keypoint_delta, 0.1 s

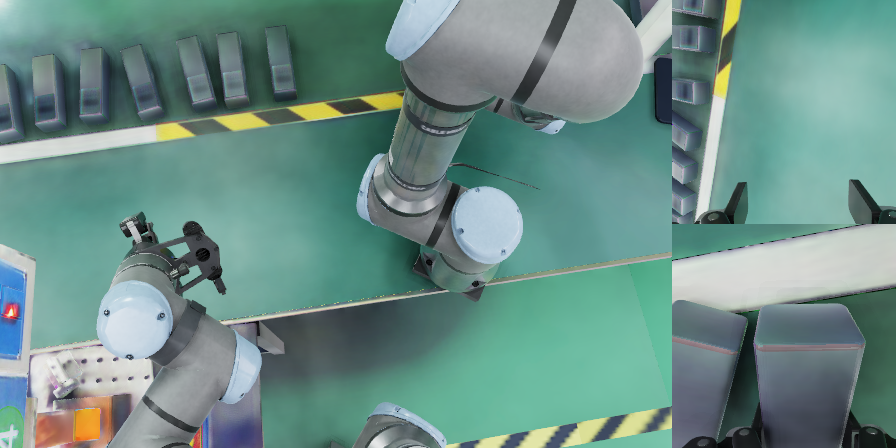R 245 1000 689, 0 91 42, -100 0 1, 50. L -285 841 211, -23 84 48, 36 54 -76, 70. Camera 1045, 0 96 28, 100 0 0

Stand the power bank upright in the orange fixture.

R436457463456494514539499502 L500500500502502497499498504
